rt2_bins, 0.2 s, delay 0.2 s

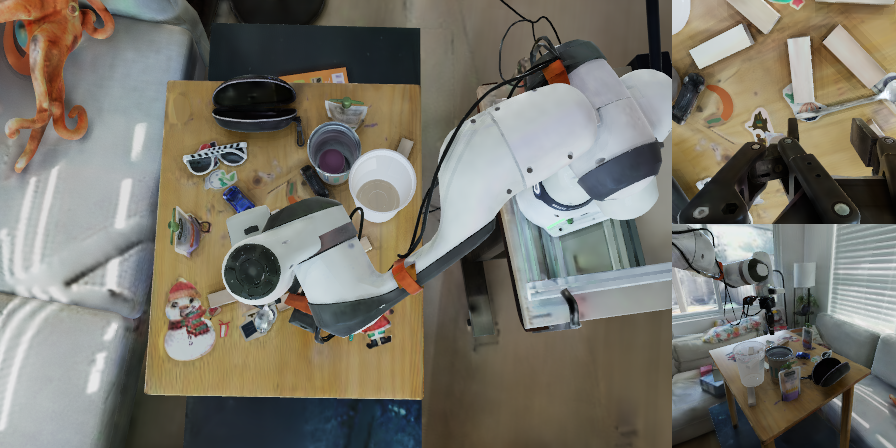R 600 124 112, -3 -16 -99, 53 83 -16, 47. Camera 528 294 1235, -3 -20 -98, -99 14 0

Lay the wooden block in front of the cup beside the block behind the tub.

0 109 124 125 134 133 156 117
